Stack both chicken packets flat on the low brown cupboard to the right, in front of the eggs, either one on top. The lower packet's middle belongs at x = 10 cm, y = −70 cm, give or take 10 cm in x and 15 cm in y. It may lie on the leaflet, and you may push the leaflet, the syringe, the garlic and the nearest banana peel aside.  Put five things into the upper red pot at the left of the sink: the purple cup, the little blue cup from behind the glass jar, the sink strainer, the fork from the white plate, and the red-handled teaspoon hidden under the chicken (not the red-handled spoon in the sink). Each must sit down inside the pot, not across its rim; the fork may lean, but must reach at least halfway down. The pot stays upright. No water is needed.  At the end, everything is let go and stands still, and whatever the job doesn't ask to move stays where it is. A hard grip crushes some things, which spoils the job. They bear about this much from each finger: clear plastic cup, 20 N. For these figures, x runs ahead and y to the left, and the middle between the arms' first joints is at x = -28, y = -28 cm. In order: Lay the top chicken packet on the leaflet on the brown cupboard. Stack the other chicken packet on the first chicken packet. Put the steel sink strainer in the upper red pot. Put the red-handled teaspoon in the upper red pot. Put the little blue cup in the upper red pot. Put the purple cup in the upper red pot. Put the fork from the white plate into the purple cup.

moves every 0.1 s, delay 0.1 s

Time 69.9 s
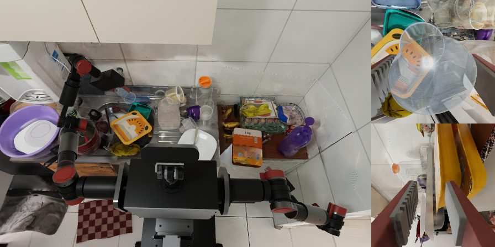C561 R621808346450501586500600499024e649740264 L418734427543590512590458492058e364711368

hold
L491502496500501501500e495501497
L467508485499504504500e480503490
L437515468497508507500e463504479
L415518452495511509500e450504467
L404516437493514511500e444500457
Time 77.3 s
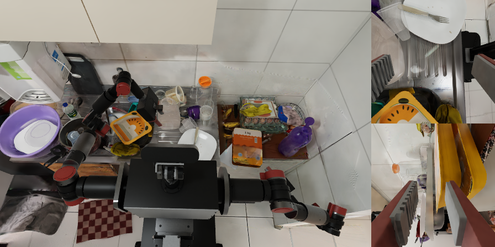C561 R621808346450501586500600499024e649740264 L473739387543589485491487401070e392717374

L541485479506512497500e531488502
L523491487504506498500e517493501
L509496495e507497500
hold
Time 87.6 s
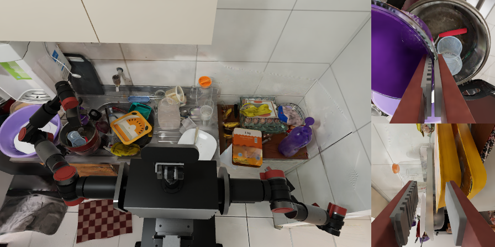C561 R621808346450501586500600499024e649740264 L363738384476597504529511405001e335705348

hold
hold
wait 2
L500506500
L500511500
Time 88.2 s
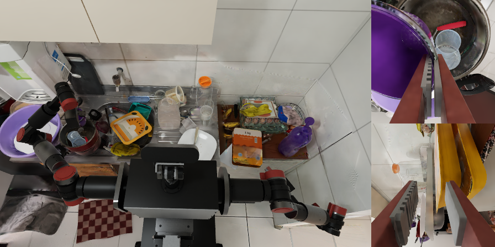C561 R621808346450501586500600499024e649740264 L362739383474597503529511405001e334705347

L499513499
L499513498
L500513498
L500513499499500499500
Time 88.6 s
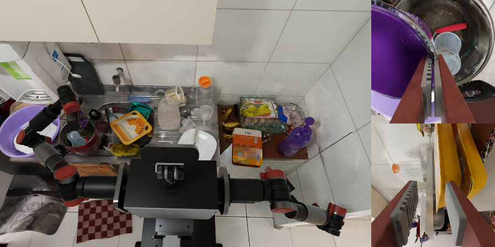C561 R621808346450501586500600499024e649740264 L362744382474597503529511405001e333707345

L499513499
L499512499
L499513499
L500513499
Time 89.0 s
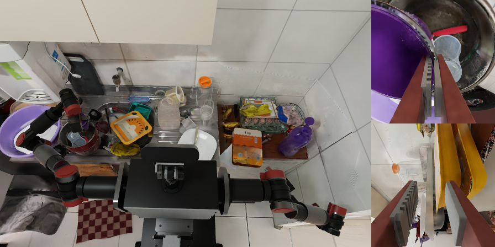C561 R621808346450501586500600499024e649740264 L362749382475597502529510405001e332710343

L500513498
L500513498
L499513499
L499513499
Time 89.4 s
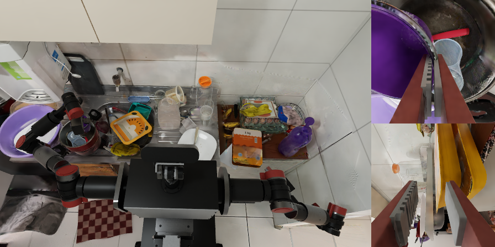C561 R621808346450501586500600499024e649740264 L362755381475597502529510405001e331712341

L500513499
L500513499
L499512499
L499510498
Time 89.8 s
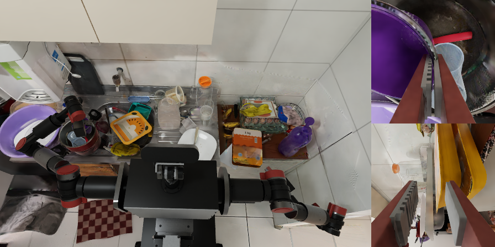C561 R621808346450501586500600499024e649740264 L362760381475597502529510405001e330715340

L500509499
L500508499
L499504499500499500522
L499501500500499500522
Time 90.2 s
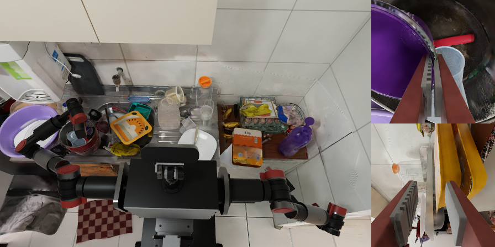C561 R621808346450501586500600499024e649740264 L361763381475597502529510405004e330716338

L500500500500500500514
hold
hold
hold
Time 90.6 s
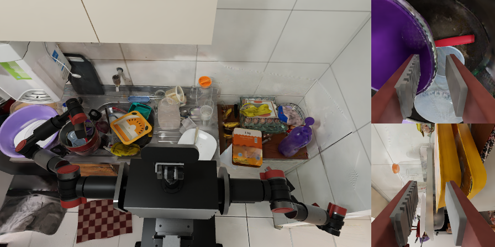C561 R621808346450501586500600499024e649740264 L361763380475597502530510405022e330716338

hold
L500496501
L501492501
L501490501
L501489501
L500489501500500500504
L500489501
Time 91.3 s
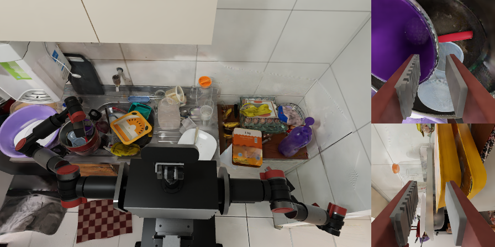C561 R621808346450501586500600499024e649740264 L361760381474597502530509405023e330714340

L501489501500500500508
L501489501500500500506
L500489501500500500507
L500489501500500500505
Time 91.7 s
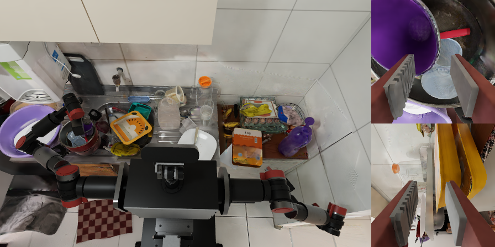C561 R621808346450501586500600499024e649740264 L361755381474597501530509405032e331713341

L501494501
hold
hold
hold
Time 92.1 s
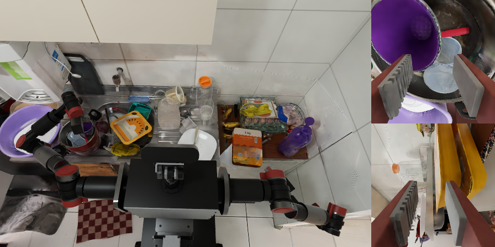C561 R621808346450501586500600499024e649740264 L361753381475597501530509405036e332712343

hold
L504502501500499499500e501501501
L516508505500498497500e507506508
L533516508499497495500e516512518
L551523510497496493500e527517527
L565526511496495493500e536519533
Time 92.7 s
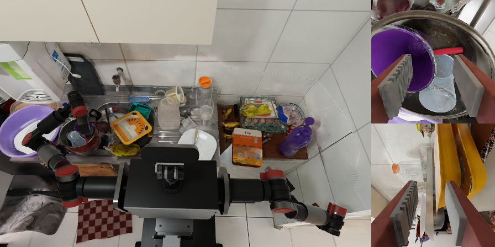C561 R621808346450501586500600499024e649740264 L371758383480598499534506406036e337715347

L576526508496494493500e545519536
L584524504496495494500e553518536
L588522498496495496500e559515534
L589518492496495497500e563511530
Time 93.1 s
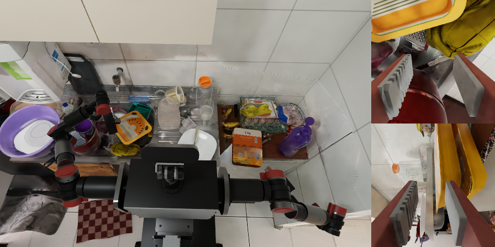C561 R621808346450501586500600499024e649740264 L404769385489599491543497410036e356723361

L586514487497496498500e564508525
L579510484499496499500e562504519
L569507482500497500500e556501513
L556504483500498501500e548499509
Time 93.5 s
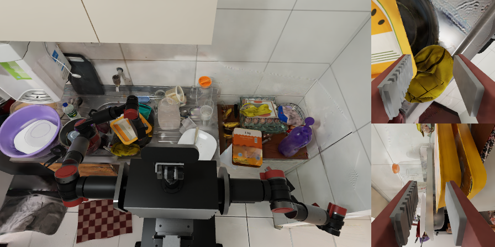C561 R621808346450501586500600499024e649740264 L438775379492599487550493414036e381726370

L541502486500498501500e536498505
L524500491e521498502
L508500497e507499501
hold
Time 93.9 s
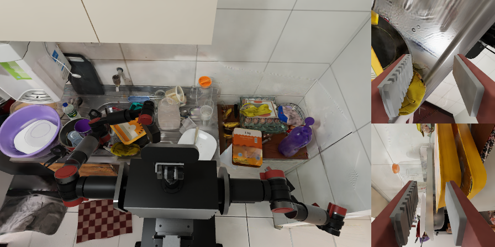C561 R621808346450501586500600499024e649740264 L453775373492599487552493415036e395725372

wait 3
L508502502501497499500e504501500
L530508509503488496500e516505499
L556515518505479493500e531510496
L576519524506472490500e544512493
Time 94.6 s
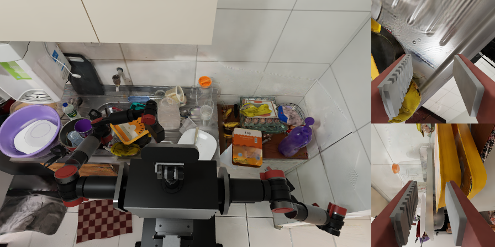C561 R621808346450501586500600499024e649740264 L461777377497599490563494423036e400726372

L586519527506468488500e550512489
L587517526506467488500e553510485
L581514523506469488500e551507482
L571510519506474489500e545505482
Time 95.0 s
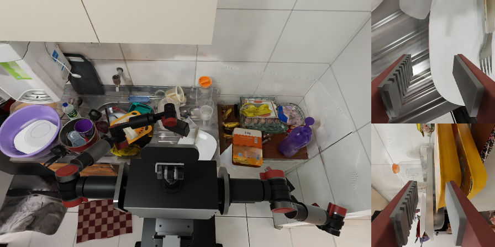C561 R621808346450501586500600499024e649740264 L496785388515599502590487459036e419730367

L553506513504481492500e535501484
L532502506502489495500e522500490
L512500501501497498500e508500496
L503500500
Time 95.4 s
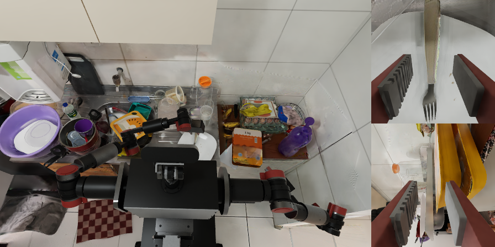C561 R621808346450501586500600499024e649740264 L515787392524596511596478481036e432731361

hold
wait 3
L500505501
L501510502
L501512502e507513489
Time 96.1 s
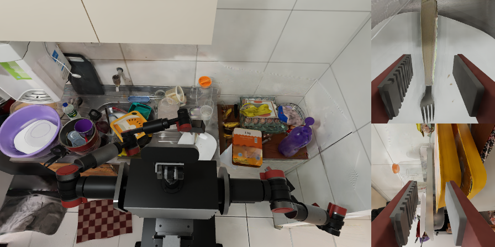C561 R621808346450501586500600499024e649740264 L516788392525596511596478481036e433732360

L501512502e509515486
L503512500
L503512500
L503511501
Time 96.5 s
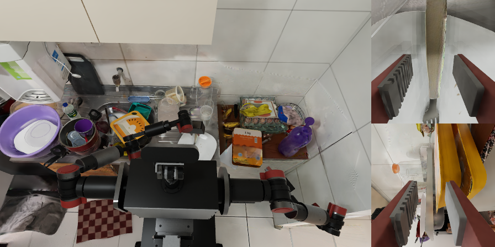C561 R621808346450501586500600499024e649740264 L516794394524596511596478481036e435736357

L503511501e511511486
L502508501e512512485
L502508498
L501504500
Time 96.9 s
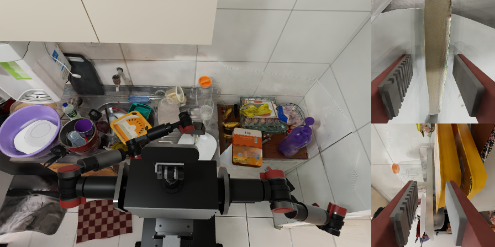C561 R621808346450501586500600499024e649740264 L517798394524596512596478481036e438739353

hold
L500500500500499500493
L500500500500499500493
L500500500500500500486
